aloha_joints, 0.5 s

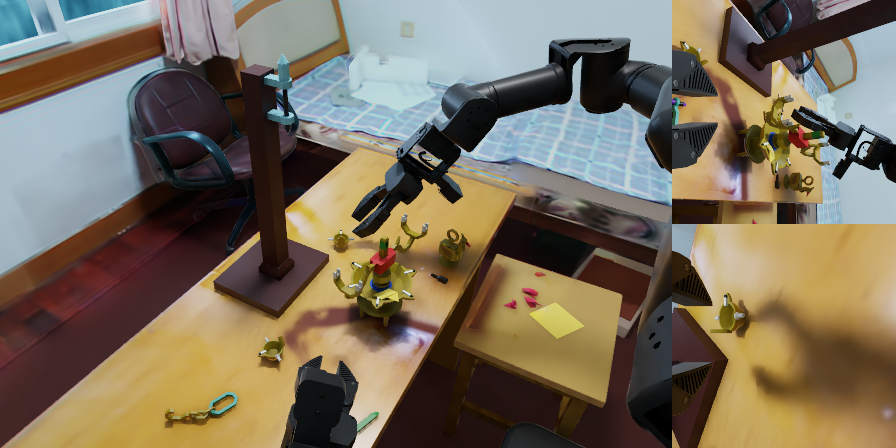R joints -87 -53 97 -91 86 -41 12, 589 -172 81, 53 35 -77, -55 83 1, 55. L joints -36 94 -70 -110 53 -26 -30, 394 237 161, 45 -81 -37, -89 -41 -19, 25. Camera 149 592 760, 43 -66 -61, -84 -55 0
[-0.630, 1.647, -1.222, -1.921, 0.929, -0.460, -0.517, 0.23, -1.518, -0.921, 1.698, -1.583, 1.497, -0.708, 0.210, 0.51]

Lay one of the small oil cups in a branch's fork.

[-0.638, 1.641, -1.211, -1.904, 0.935, -0.449, -0.552, 0.24, -1.505, -0.921, 1.707, -1.577, 1.531, -0.677, 0.189, 0.50]
